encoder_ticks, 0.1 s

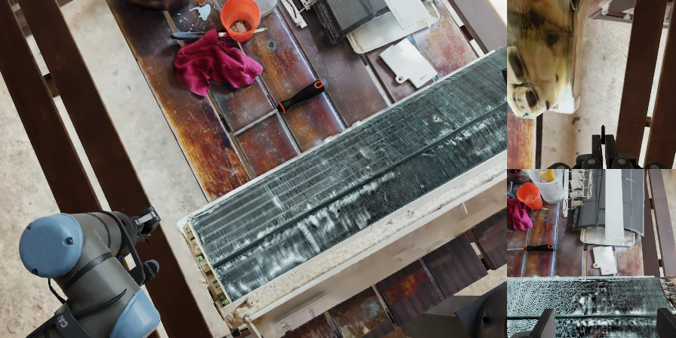R joints -74 -55 -111 -79 83 14, 374 -373 412, 46 -1 -89, -1 -100 1, 88. L joints -78 -93 -121 -56 77 187, 475 208 113, 3 -21 -98, -7 97 -21, 7. Camera 293 88 1109, 18 -10 -98, -49 -87 0
1206,1424,786,1150,2995,2211,88,1161,992,670,1411,2924,4176,7

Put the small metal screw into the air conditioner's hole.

1206,1424,786,1150,2995,2211,88,1299,1072,594,1308,2795,4452,0
